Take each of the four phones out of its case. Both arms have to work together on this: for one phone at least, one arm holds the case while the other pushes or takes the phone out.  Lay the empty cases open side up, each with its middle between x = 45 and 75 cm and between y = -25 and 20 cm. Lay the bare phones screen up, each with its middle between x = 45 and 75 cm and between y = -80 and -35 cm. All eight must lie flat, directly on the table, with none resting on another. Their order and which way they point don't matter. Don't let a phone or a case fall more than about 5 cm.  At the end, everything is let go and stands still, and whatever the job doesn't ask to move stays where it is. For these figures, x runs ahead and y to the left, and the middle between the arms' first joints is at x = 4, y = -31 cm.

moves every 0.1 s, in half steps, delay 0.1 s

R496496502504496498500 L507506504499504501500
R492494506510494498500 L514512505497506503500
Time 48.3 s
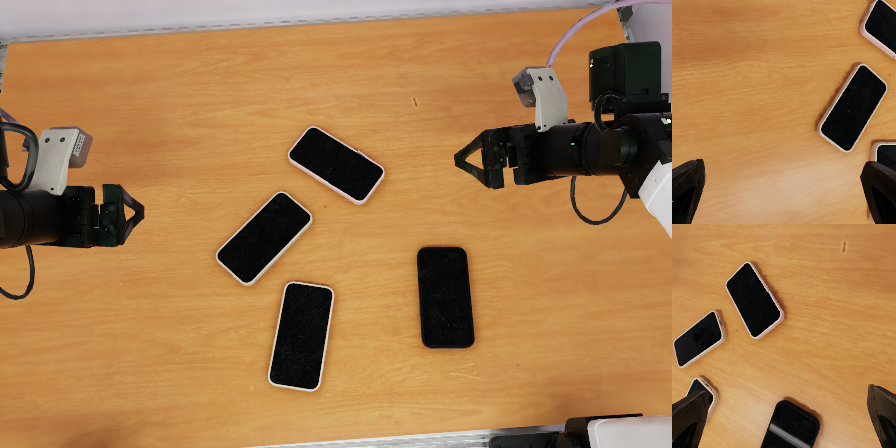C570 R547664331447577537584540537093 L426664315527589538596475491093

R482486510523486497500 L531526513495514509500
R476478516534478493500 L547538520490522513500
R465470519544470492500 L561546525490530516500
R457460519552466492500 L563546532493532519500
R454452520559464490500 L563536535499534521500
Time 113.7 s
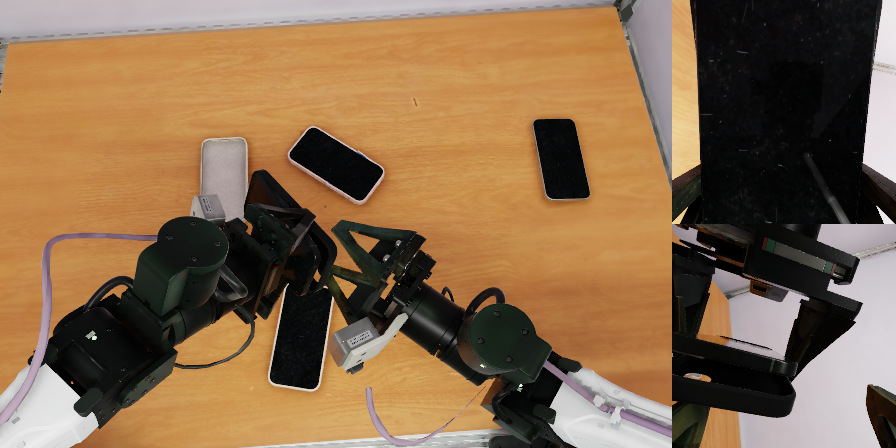C570 R499647298422497563517403517091 L488658304560555558529417548075

R516534532480522500500 L486470578540460499490
R512530528482518502500 L485470577538460498490
R508524524484514502500 L483474570535462498490
R505510518487510505500 L482472560532466498490
R500502514490508507500 L480466556532468498490
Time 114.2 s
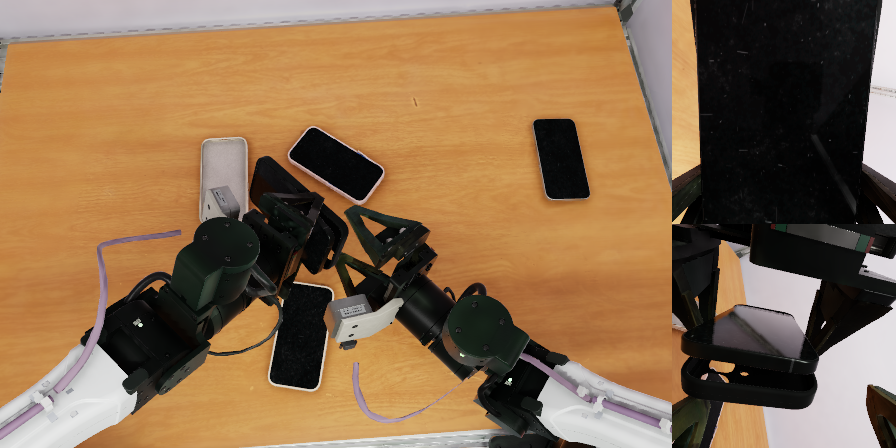C570 R502654304432507573515404523091 L490662311554551567526414544075

R497496511492506509500 L479464551530468498490
R496496510493504510500 L479466551530468498490
R495496509493504510500 L480470550528468499490
R493496507493502510500 L480470547528470499490
R492490503495500511500 L478468543527472498490
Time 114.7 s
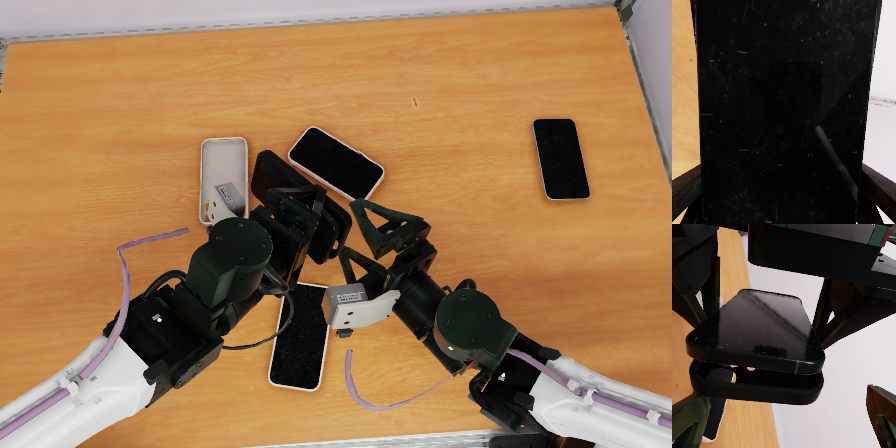C570 R503657307438511577515404525091 L491664314550549572525413542075

R489484500496496513500 L477462539527474498490
R489478497498494514500 L477458536525474497490
R487478496498494514500 L475456535524474498490
R487478493499492513500 L477458533524476498490
R486480492499492513500 L475460532523476497490
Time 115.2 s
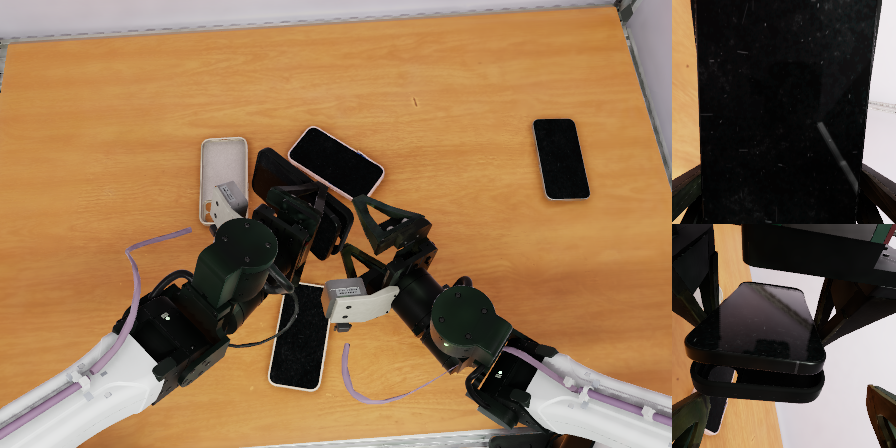C570 R504658308440512579516405526091 L491664315549547573524412541075

R486480492499492513500 L475460532521478498490
R487482490499492510500 L478464529518480498490
R493488493500496506500 L478472523514482500490
L479484516509486503490
R507502501 L482494510504488504490
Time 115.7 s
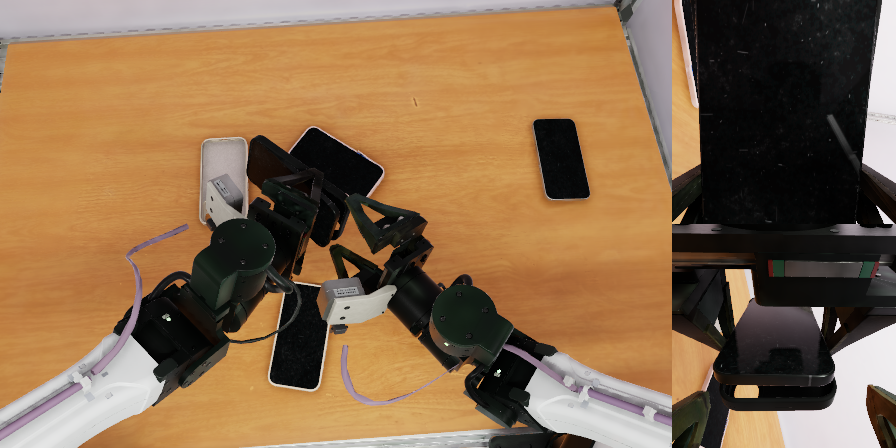C570 R501655306435509576520406528091 L490659319545539580519408535075

R509502503 L487498505502494504490
R509502503 L493500502
R509504503
R506506503
R506508503
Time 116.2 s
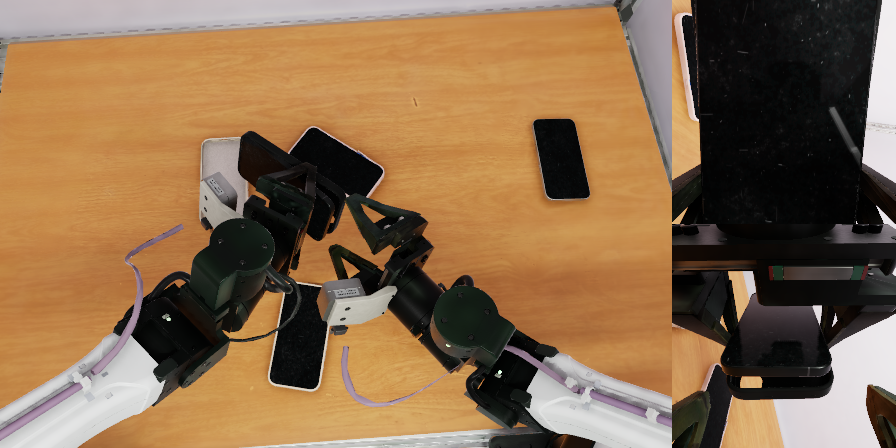C570 R501654306435508576521406528091 L488659320542539582519408534075

R506508503
R506508503
R506508503
R504508501
R503510500
R499510499
R494512497
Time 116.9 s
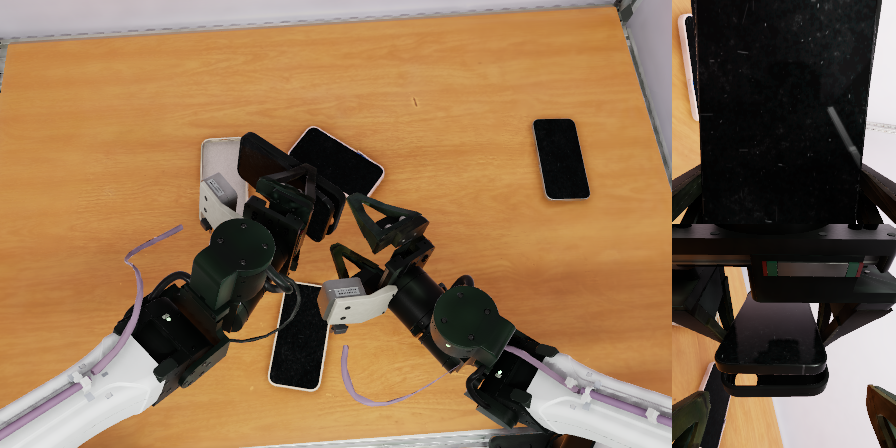C570 R502654307436508576521406527091 L488660320541540582520408535075

R487512499 L501496499
R480512500 L503494500
R473512508500498497500 L503494500
R468504514 L503494500
R466492518 L501494501
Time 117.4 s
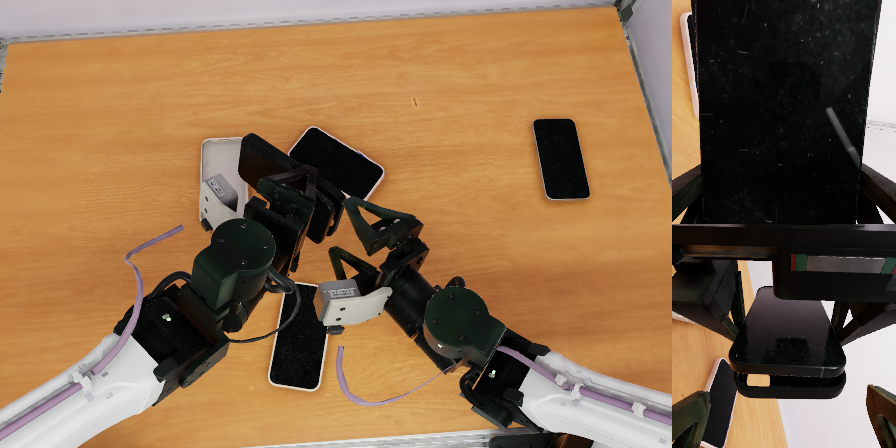C570 R500659307437512576517406529091 L488660319542540581521409535075

R466480518504500504500 L500494500
R471478516504500507500 L500494500
R472480515503500506500 L500494500
R473486513503498506500 L500494500
R475486512 L500494500
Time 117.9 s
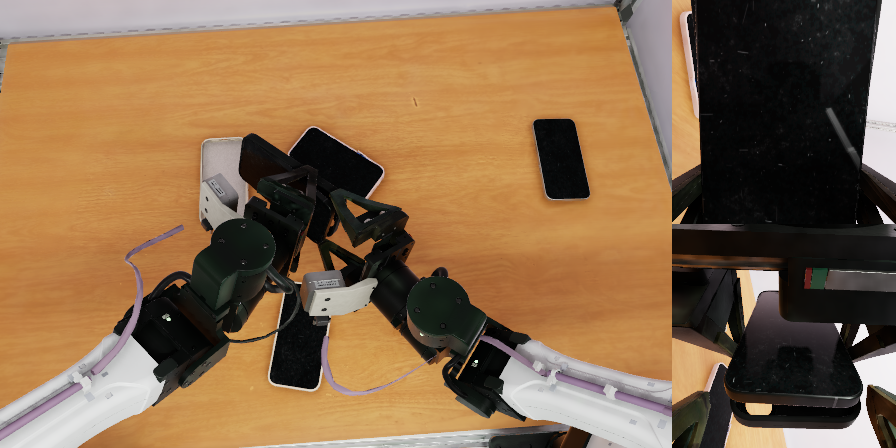C570 R497658310437511577518406528091 L488660319542540581521409535075

R476486511 L500494500
R479486508 L499494501
R483484506 L499494501
R485484505 L500494500
R486486503 L501496501
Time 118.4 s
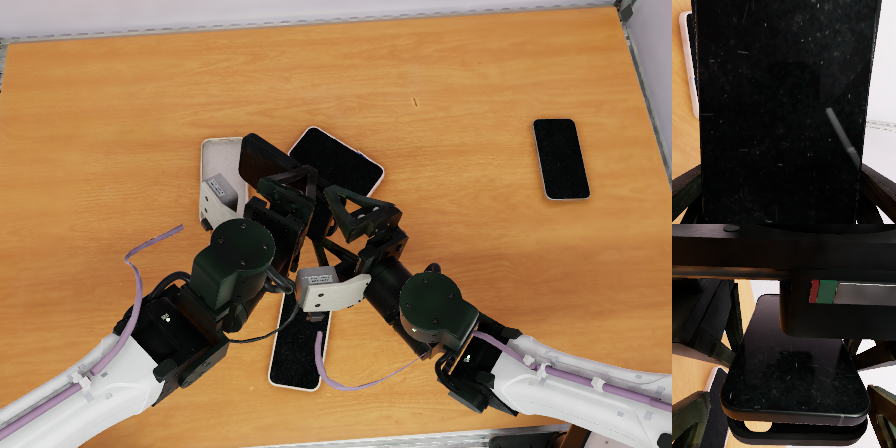C570 R495658310437511577518406528091 L488660319542540581520408535075

R486486503
R487488502
R492492500
R494498497
R497500497
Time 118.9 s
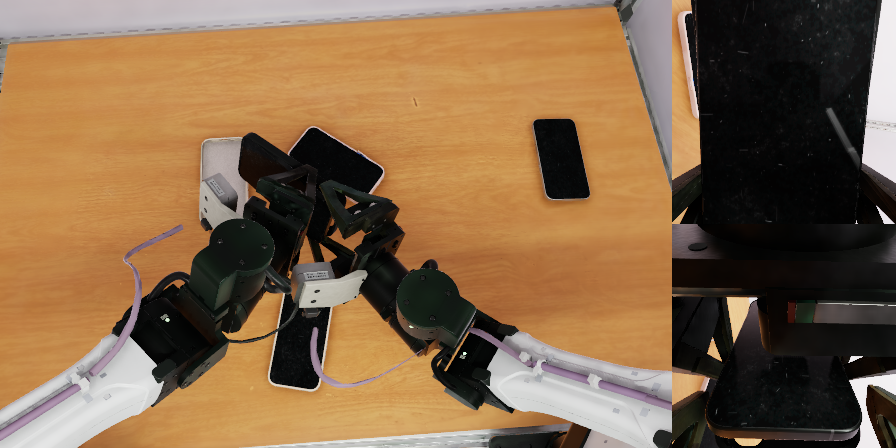C570 R494656311437508577520406527091 L488659319542540581520408534075

R497502497
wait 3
R497500497
R496498496
R494498494
R496496493
hold
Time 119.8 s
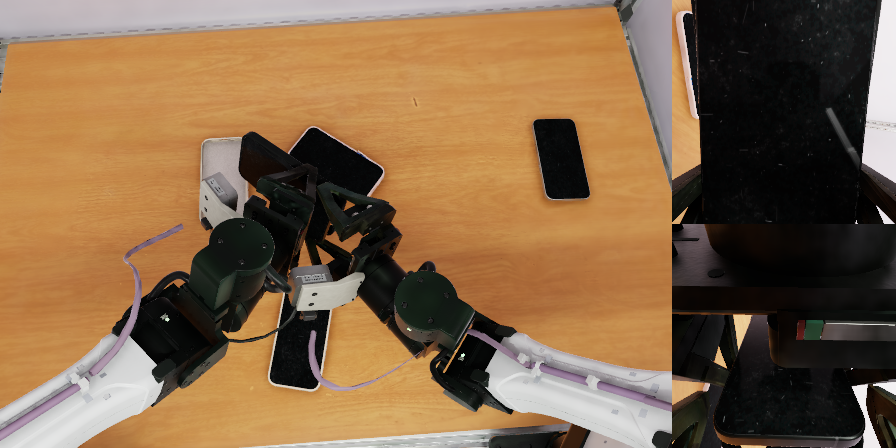C570 R493656310436508576520406527091 L488659319542540582520408534075

hold
R503500503
R504500504
R504500504
R504502504
R506502503
R506502503
R504500501
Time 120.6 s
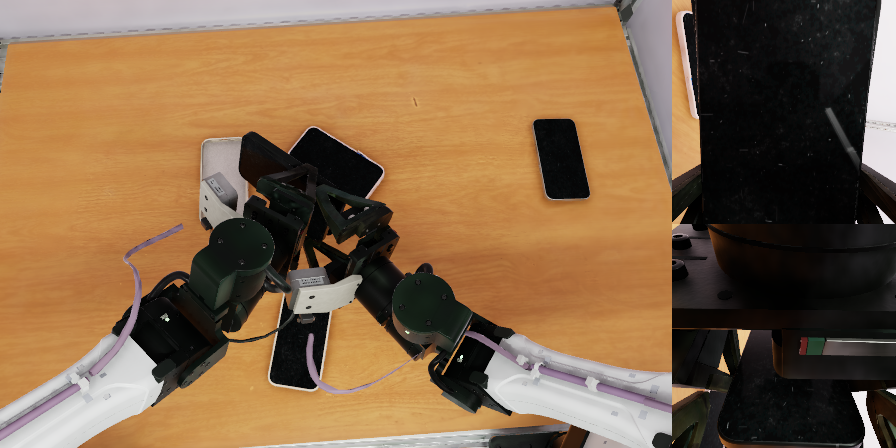C570 R492656310435509576519406527091 L488659319542540582520408534075

hold
hold
R501496501
R501496501
R500496500
R500496500501500501468
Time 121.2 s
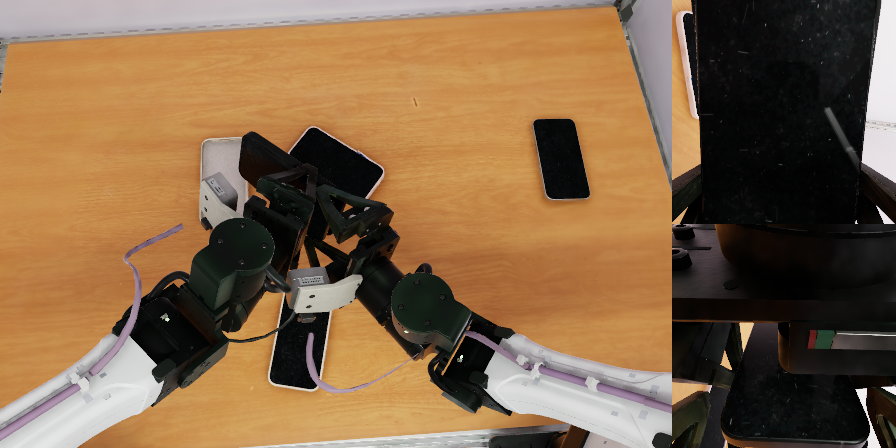C570 R493656310436509576519406527091 L488659319542540582520408534075

R500496500501500501468
R500496500500500500479
R500500500500500500488
R500500500500500500488
R499500499500498500488
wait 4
R501500499 L499500501
R501500499 L499502504
R503498494 L496502510
R503498491 L493504516
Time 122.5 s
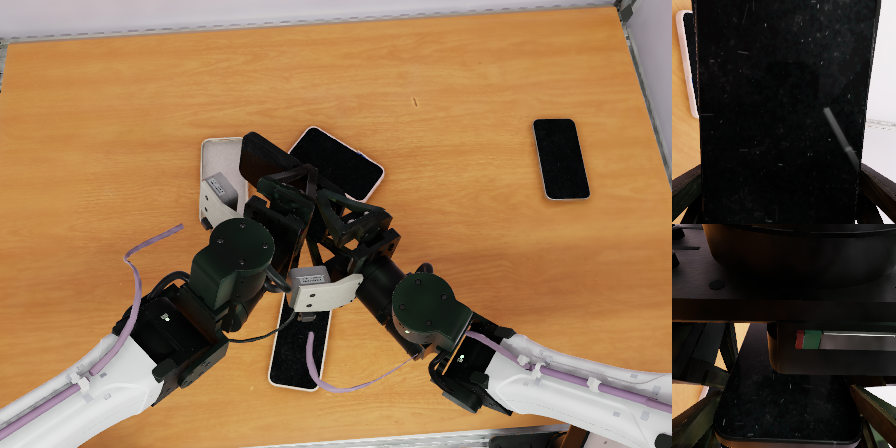C570 R493656310437509577519406527072 L489659319543540581520408534075

R505498486 L486506523
R508498480 L477508533
R511496471 L461508543
R515494464 L445510555502492504490
R520494456502494504490 L423510570504486507490
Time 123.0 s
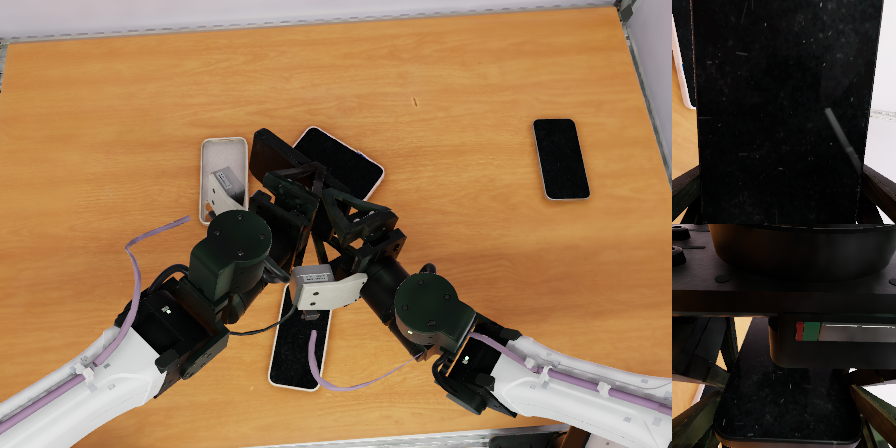C570 R496655310439510579518405526072 L492659320552539576519408534075

R523496450500492506490 L396512586504478510490
R526498447499492504490 L381514591503476511490
R526502450499494504490 L404514572500488508490
R529504453 L419518559497496509490
R530506454 L425526556496500507490
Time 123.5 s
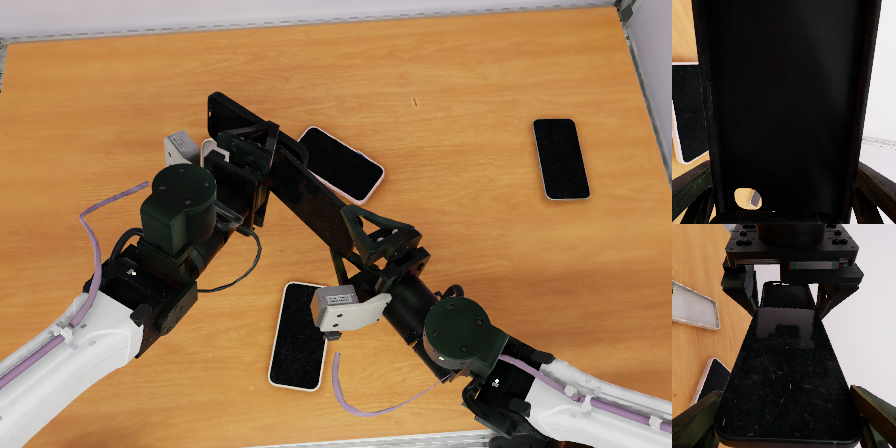C570 R502656302438511577516405527072 L473655338540532586515405529075

R529490467500498508490 L437554540485508510490
R526452481505504524490 L450592524471514516490
R518432504504512540490 L456614514463516528490
R513434524498520548490 L463616507460516536490
R514452546490528554490 L470628494453518549490
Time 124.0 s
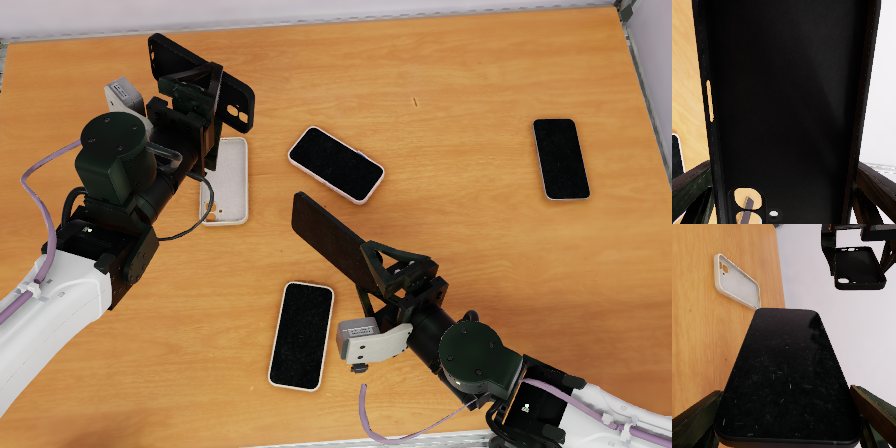C570 R508664297438523575509407535072 L459649351537526589519404520075

R519466565483536558490 L471642484446518557490
R513460559490532551490 L479644472446514545490
R504440542501524548490 L485640461447512532490
R500426547506526555490 L479646458446512537490
R500432558500530561490 L468648461443514545490
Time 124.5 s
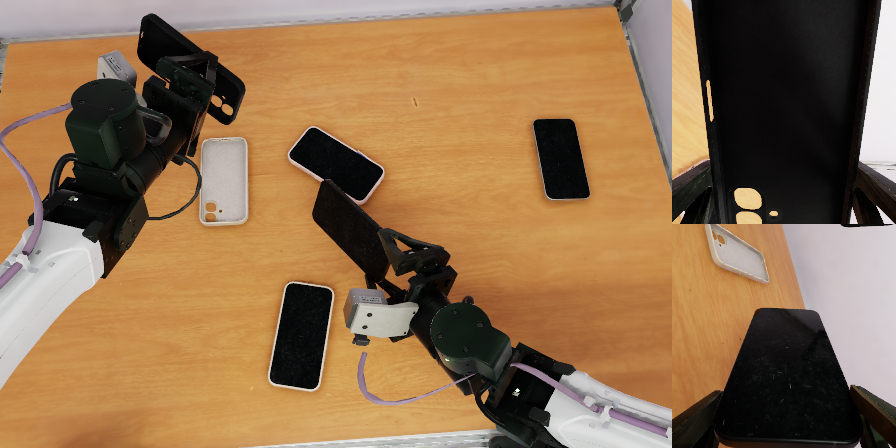C570 R512672303447530579521414547072 L456652354534537586539411523075

R500430558503528558490 L471638464446512540490
R507436568500534561490 L465644458442514544490
R496416554510526556490 L476636450446512534490
R495420564510532562490 L468642450443512540490
R489410555516524556490 L472634448446510531490
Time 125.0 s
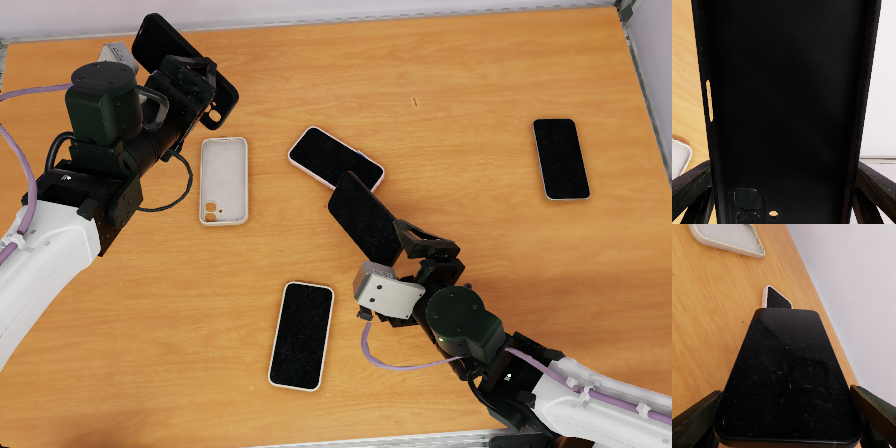C570 R517679308456536582537424553072 L452657356529549582557422526075

R498418569513532562490 L463638446443512540490
R508424579510540565490 L455644443440516545490
R500418569514534560490 L463636440443514537490
R505428573513536562490 L459642436439516541490
R497416558520528555490 L469632431443512531490
